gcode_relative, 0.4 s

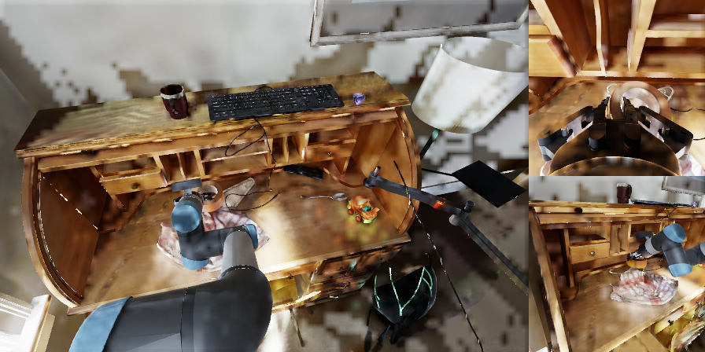R 788 124 322, 77 3 -63, 4 -100 0, 24. Camera 177 -14 1054, 66 -14 -74, -22 -98 -1

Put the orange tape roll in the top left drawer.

G91 G1 X-7.9 Y4.1 Z13.4 A0.0 B0.0 C0.0 S0.0
